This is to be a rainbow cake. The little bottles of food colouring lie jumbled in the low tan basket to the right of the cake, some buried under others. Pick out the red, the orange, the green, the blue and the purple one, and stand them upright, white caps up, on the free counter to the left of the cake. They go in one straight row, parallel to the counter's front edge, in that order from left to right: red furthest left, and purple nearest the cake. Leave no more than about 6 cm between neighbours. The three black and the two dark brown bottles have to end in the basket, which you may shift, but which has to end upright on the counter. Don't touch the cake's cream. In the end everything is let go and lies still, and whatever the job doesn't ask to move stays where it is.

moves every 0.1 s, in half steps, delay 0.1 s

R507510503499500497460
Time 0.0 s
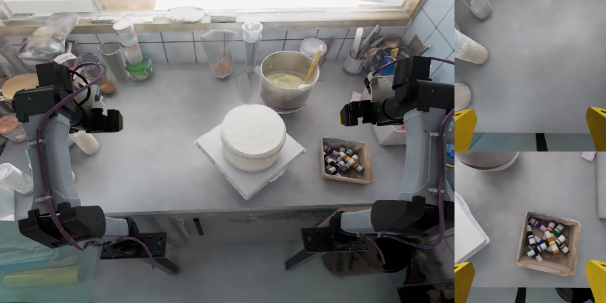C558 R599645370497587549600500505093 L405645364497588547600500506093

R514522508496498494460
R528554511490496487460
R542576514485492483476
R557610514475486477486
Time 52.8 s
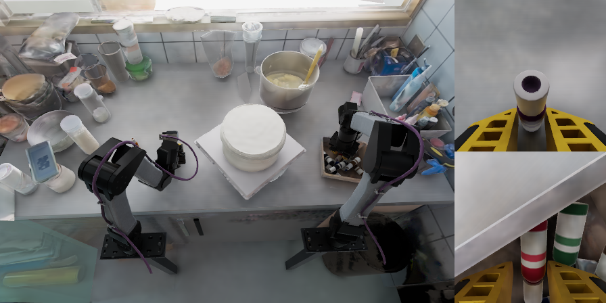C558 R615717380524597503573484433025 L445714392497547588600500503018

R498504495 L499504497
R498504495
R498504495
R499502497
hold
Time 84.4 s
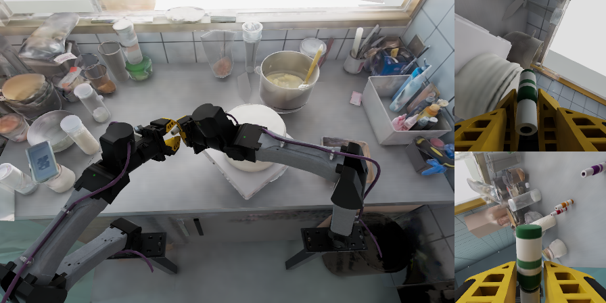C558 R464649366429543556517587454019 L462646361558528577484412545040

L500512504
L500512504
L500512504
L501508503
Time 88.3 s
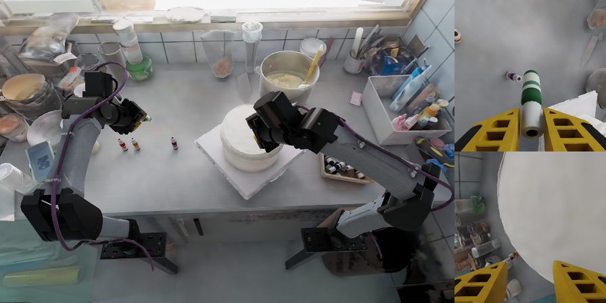C558 R522649365467573560545568442033 L427661382523583551568449552015

R704526477470508460500 L448612480426584568490
R696534476467504463500 L460608480428582551490
R686540474466502467500 L470604484432580542490
R677552475462500470500 L482598486444564528490
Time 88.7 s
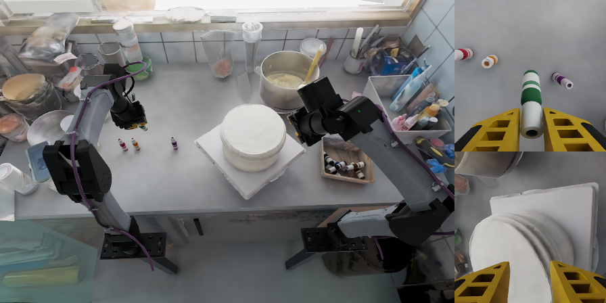C558 R555652367487584553548552429031 L420678388508597521595486529015

R670556476463498475500 L489592489454550519490
R661572479460496480500 L492586488465532512490
R651582486460494482500 L492582488471518508490
R630610493455494489500 L494574487476510508490
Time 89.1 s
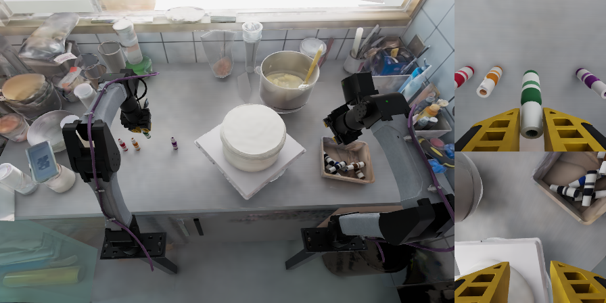C558 R585661368501592538546533418031 L419692392504600503600496507015

R615628496455494493500 L495574490478506506490
R587642497461496502500 L496562483478504506490
R569644504468498505500 L495552474478502506490
R542626503477498504500 L495536468481502505490
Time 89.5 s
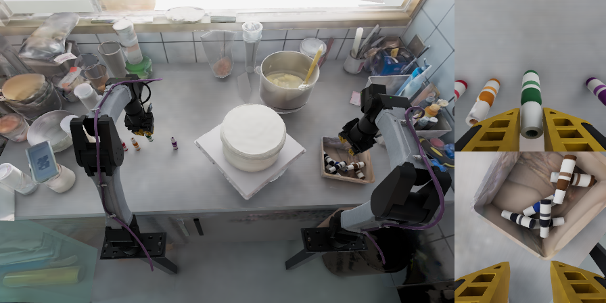C558 R604683366504599512545509411031 L419700395504600500600496505015

R525610501483500504500 L496528466481500505490
R512570496492500503500 L497526464481500505490
R507542492495502502500 L496526462481500505490
R507518494 L496526462481500505490
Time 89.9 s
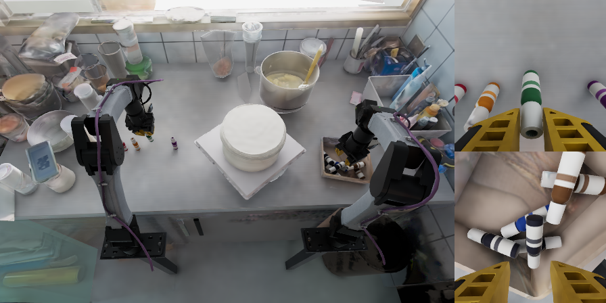C558 R607701366500600501546501411031 L419701395503600500600497504015

R504508495 L496526460479500505490
R503504493 L499522465481500505490
R504504489 L498514471483500504490
R503504488496504500500 L499508474486500503490
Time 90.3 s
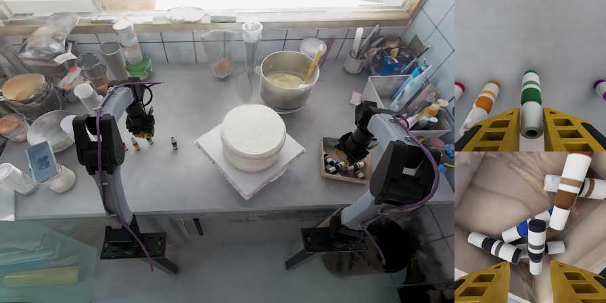C558 R608702367501600502546502411031 L419703394502600496600498504015

R503504486496504500500 L498502478491498501490
R503502488496502500500 L500500485494498500490
R501500492 L499498491
R500498494 L500494500
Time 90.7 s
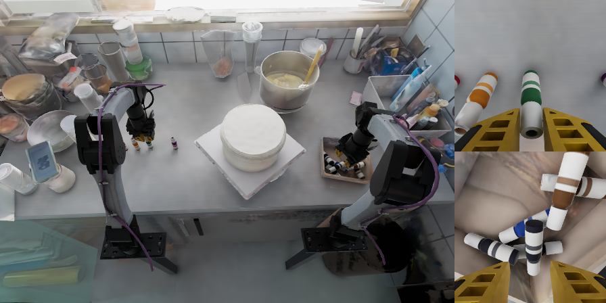C558 R608702366501600502545501411031 L419705390501600491600499504015

R500500494 L501494503
R500500494 L500494504
R500500494 L500496506
R500500494 L500496506
R500500494 L500496506
R500500496 L500496506
R500500496 L500496506
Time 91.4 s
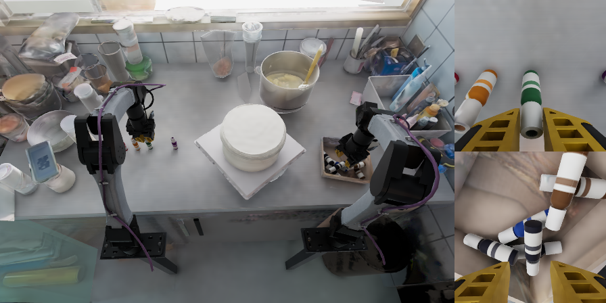C558 R608702366500600501545501411031 L419705390501599490600499504015

L500496506
L500496506
L502496505
L501498503
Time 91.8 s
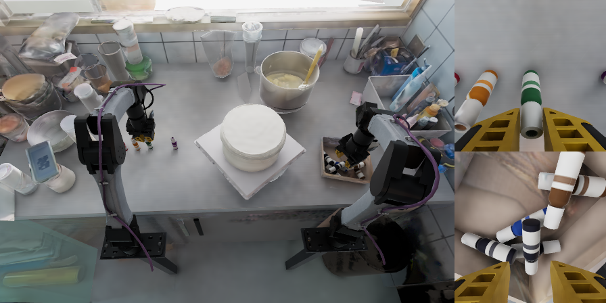C558 R608702365500600501545500411031 L419704390501600490600499504015

L501498503
hold
R504508506501502496500
R509518510505502493500 L499500502497500501490
R509534510503502493500 L500504504
R508546514505502493500 L502512507
R508548518507502494500 L500520500494500500490
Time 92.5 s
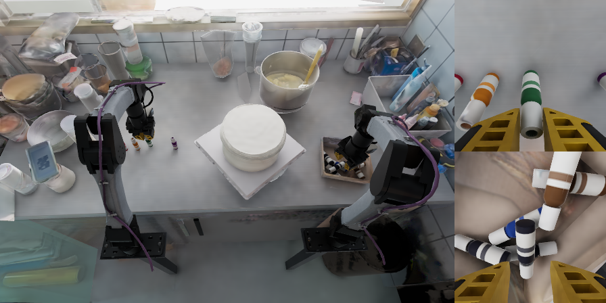C558 R608705364501600498545498411031 L419703392501600492600499504015

R509542521509502495500 L501522496492500499490
R506530522509502495500 L501516496494500500490
R507524520509502495500 L501510498
R506514517509502495500 L500508496
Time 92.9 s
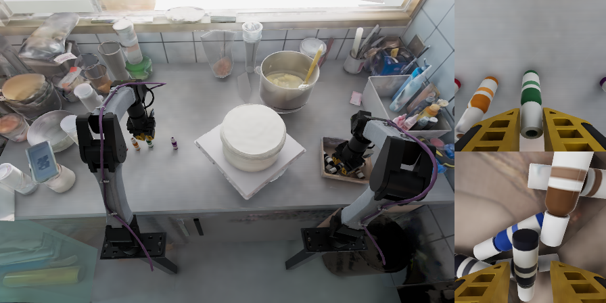C558 R608712363501600496545496411031 L419705392501600491600500504015

R506508517508502497500 L500508496
R506504517508502497500 L500510494
R506504517508502497500 L500508494
R506504517508502497500 L500506496
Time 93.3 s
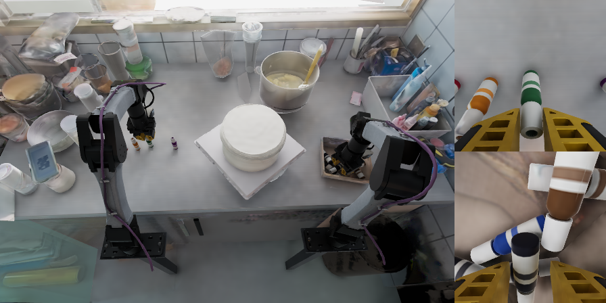C558 R608713363501600497545497411031 L419705392501600490600500504015

R506504517508502497500 L500502496
R505502515506502496500
R503502510
R502502505
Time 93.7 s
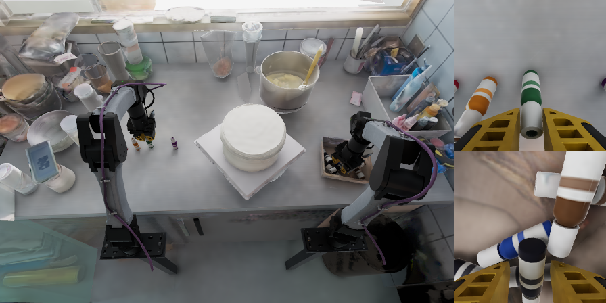C558 R609713365502600499544499410031 L419706392501599489600500504015

hold
hold
hold
hold
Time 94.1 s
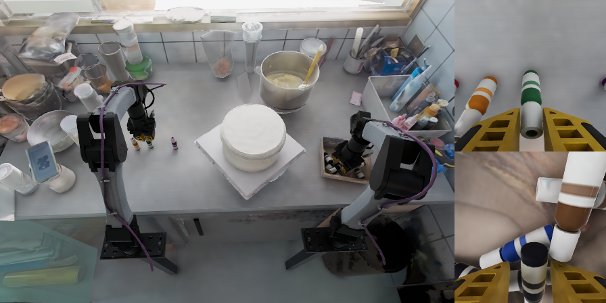C558 R609713365503600500544499410031 L419706392501599489600500504015

R499500497500500500477 L500500500500500500514
R499500497500500500477 L500500500500500500512
R498498499500500500488 L500500500500500500509
R498498499500500500489
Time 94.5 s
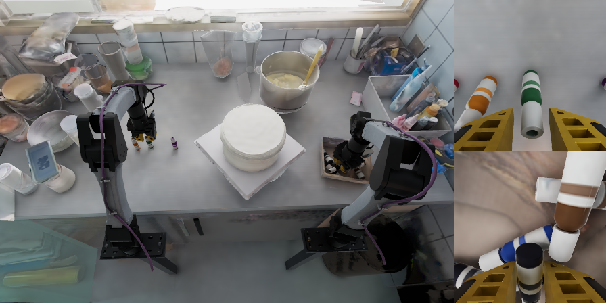C558 R609713365503600500544499410019 L419706392501599489600500504027

R500498500500500500489
hold
R500494496497500501490 L500492494498500499500
R498488493 L500484489496500500500
R497472490495500502490 L500464489494500500500
R498458489493498502490 L501446492
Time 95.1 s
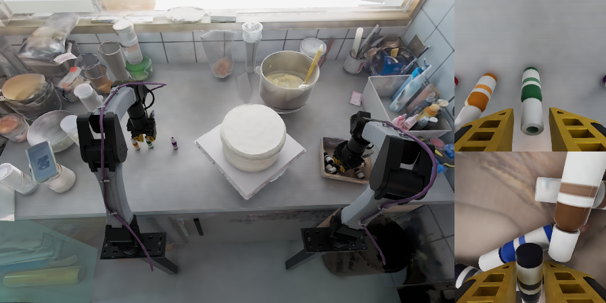C558 R609713365503600500544499410019 L419705391501599487600500504027

R497434490495498502490 L501434498
R499414497 L500436494
R500406500 L499448497500500500500
R500406500 L500464500500500500500
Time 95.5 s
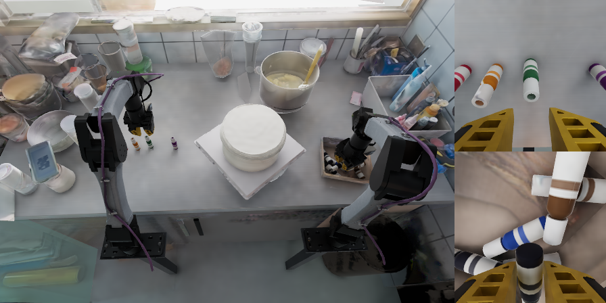C558 R609707365502600498544497410019 L419695392501599489600500504027

R499420497502498501490 L500484496
R499434497502498501490 L501492498
R498452495
R498462495
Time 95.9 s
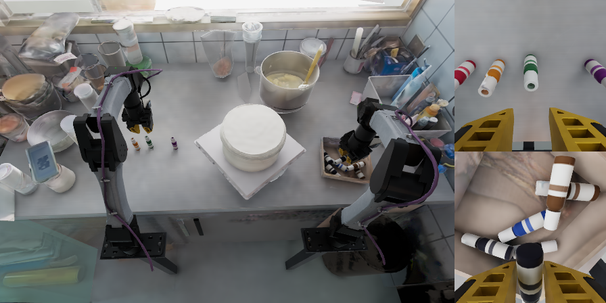C558 R610699366503600499544497410019 L419693392501599489600500504027

R498468495
R499470497 L499496502
R498470499
R500470500
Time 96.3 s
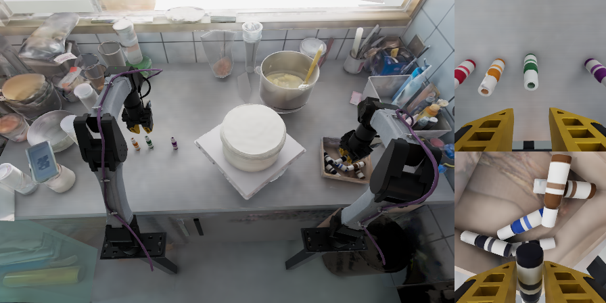C558 R609698366502600497544497410018 L419692392501599488600500504027

R500474500
R498482499
R499494497
hold
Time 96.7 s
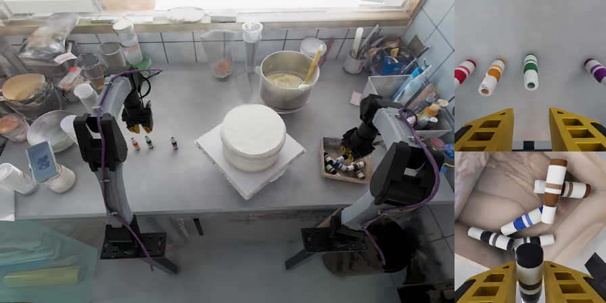C558 R609695366503600500544498410018 L419692392501599488600500504027

hold
hold
hold
R505502510504508501490
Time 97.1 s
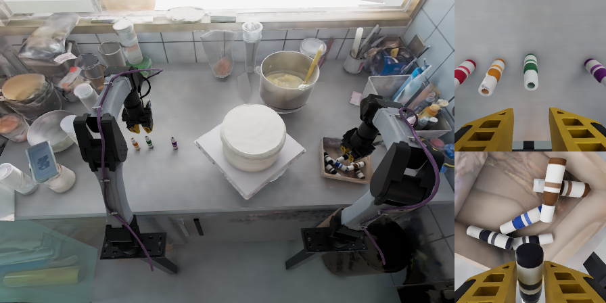C558 R609694366503600499544498410018 L419692392501599488600500504027

R509504521506516500490
R520506538510538502490
R530510555514556503490
R543522572517576507490
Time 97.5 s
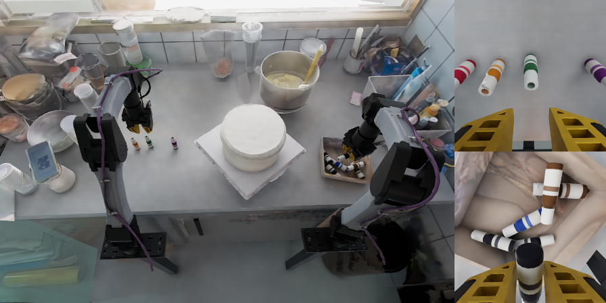C558 R611693367503600501537500407018 L419692392501599488600500504027

R551532584519590507490
R547546583519584505490
R543554577519576505490
R529570558516554502490
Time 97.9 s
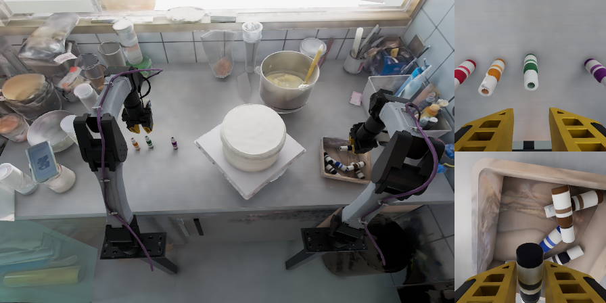C558 R618697376502600505500505400018 L419692392501599488600500504027

R520580547514538501490
R510590530508524501490
R503598514503516503490
R501590509501510503490
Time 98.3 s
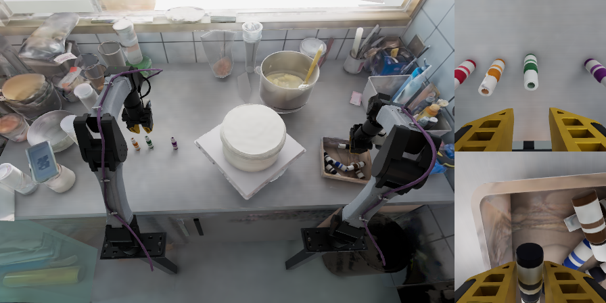C558 R621706380503599510483510402018 L419692392501599488600500504027

R500576506501508503490
R500558504501508503490
R499548502499506502490
R498540499499506504490
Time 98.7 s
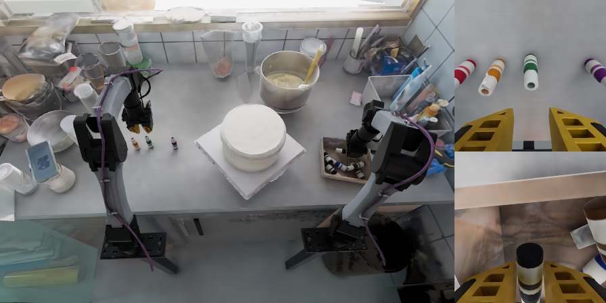C558 R621713380503600509482510402018 L419692392501599488600500504027

R496538499499506504490
R497536497499506504490
R495534496497506503490
R497534497497506503490
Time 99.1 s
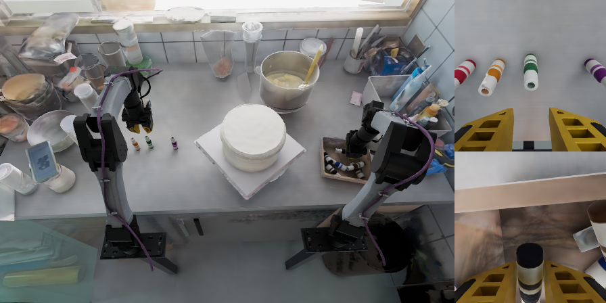C558 R621714381503599510481510402019 L419692392501599488600500504027

R497532497497506503490
R497528497
R496516499
R499506502502502501514
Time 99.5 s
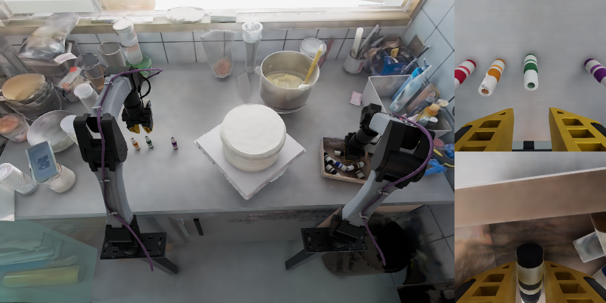C558 R620717380502600508479508402019 L419692392501599488600500504027

R499500502502500501509
R500500500500500500506
hold
hold
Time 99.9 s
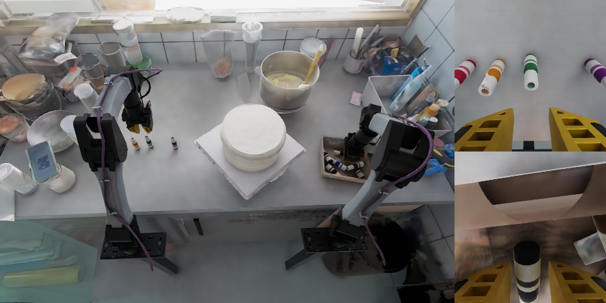C558 R620718380502600509479509403027 L419692392501599488600500504027

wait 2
R498492493497498501500
R496482488495498502500
R493458484493498502500
R493436480492498503500
R494408483493502502500
R494388483496506499500
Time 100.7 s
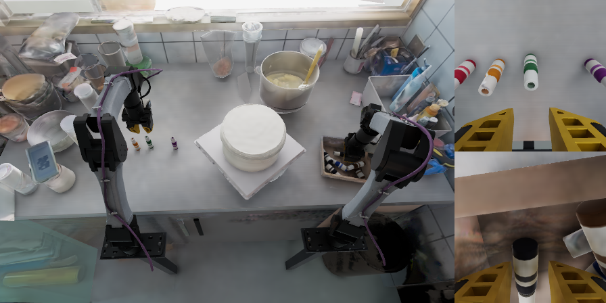C558 R620716379501600505478505403027 L419692392501599488600500504027

R482398469492524499500
R470420452484538498500
R458454436475556499500
R452476432472566495500
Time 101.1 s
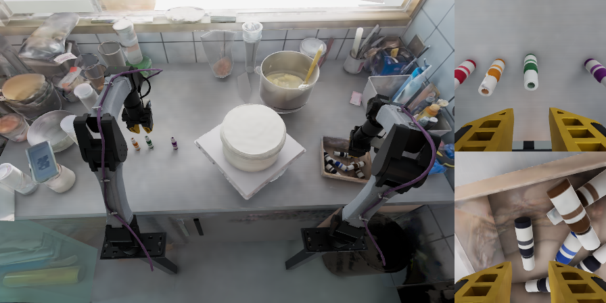C558 R618705377500600502466502406027 L419692392501599488600500504027

R458482443477560493500
R466486450483550493500
R479484460488532493500
R489482468490518494500
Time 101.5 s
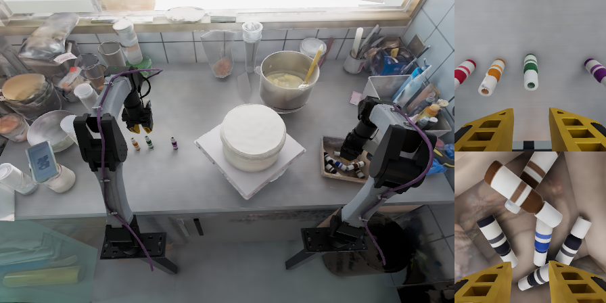C558 R613705372500600493442495419027 L419692392501599488600500504027

R493480474493508495500
R494480476493502495500
R494480476493500495500
R494480476493498495500
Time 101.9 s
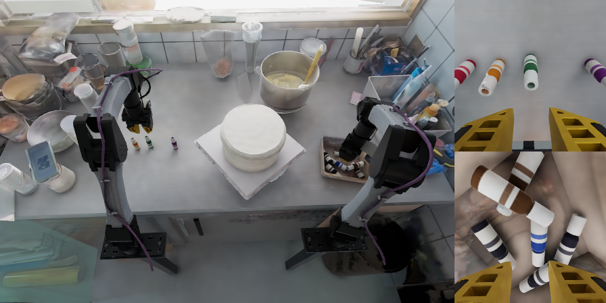C558 R612705371500600492437494423027 L419692392501599488600500504027

R494482478495498496500
R496488483
R497496490
R498502495
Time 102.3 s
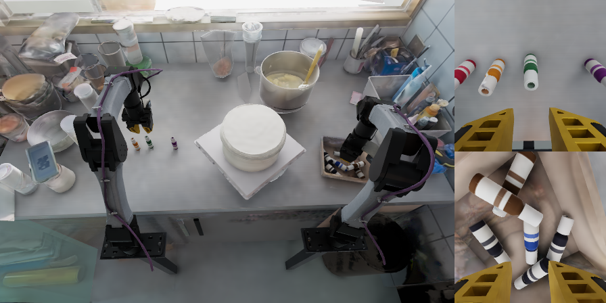C558 R612702369502600491437494422027 L419692392501599488600500504027

R498504499
R500504500
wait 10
R502512511504500500500
R503524519509500499500
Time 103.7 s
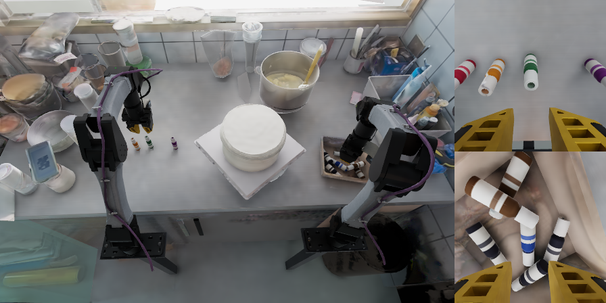C558 R611702368502599490437493422027 L419692392501599488600500504027

R503546520511502498500
R500560522513502499500
R499556514511502500500
R497546512506502500500
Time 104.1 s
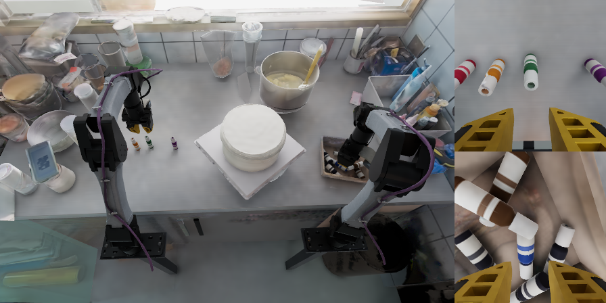C558 R611709366502600490437494422027 L419692392501599488600500504027

R500528517506502500500
R499518519506502500500
R500510517506502500500
R499508514
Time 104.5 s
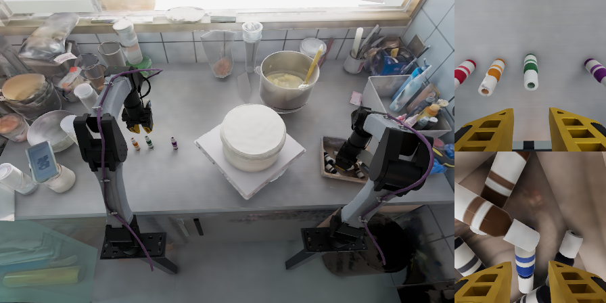C558 R611712367503600492437495422027 L419692392501599488600500504026

R497508512
R497508512
R498508510
R497506507
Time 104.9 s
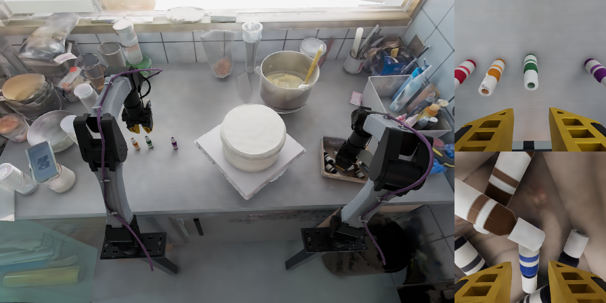C558 R611713368503600493437497423027 L419692392501599488600500504026

R496504505
R497500503
hold
hold
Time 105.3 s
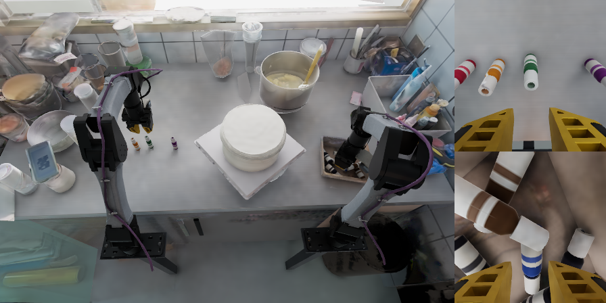C558 R611713368503600494436497423027 L419692392501599488600500504026

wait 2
R499502502
R501504503
R501510503503500499500
R501514503
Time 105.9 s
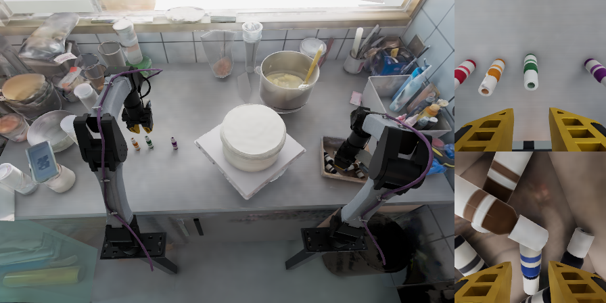C558 R611714368502600493437496423027 L419692392501599488600500504026

R500518500
R500520500
R500516500500500500500
R501514498
